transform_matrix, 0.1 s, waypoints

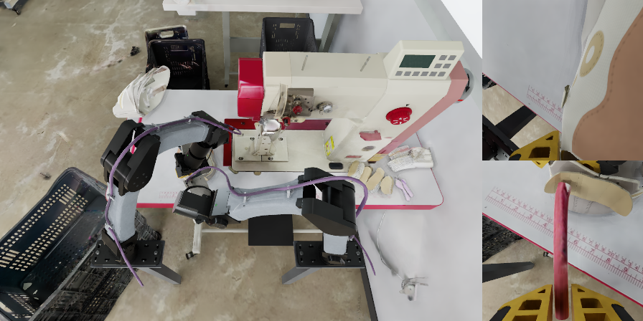R 144 89 74, 49 30 -82, 51 -86 -1, 10. L 249 158 64, -14 45 -88, 34 -81 -47, 11. Camera -157 -19 862, 50 -2 -86, 0 -100 2
right matrix: 0.709 0.505 0.491 0.144 0.407 -0.863 0.300 0.089 0.575 -0.013 -0.818 0.074; gripper: 0.010
left matrix: 0.929 0.343 -0.138 0.249 0.368 -0.815 0.448 0.158 0.041 -0.467 -0.883 0.064; gripper: 0.011

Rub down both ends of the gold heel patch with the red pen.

right matrix: 0.714 0.499 0.491 0.151 0.413 -0.867 0.280 0.099 0.565 0.003 -0.825 0.073; gripper: 0.000
left matrix: 0.931 0.337 -0.138 0.249 0.362 -0.817 0.448 0.158 0.038 -0.467 -0.883 0.064; gripper: 0.000
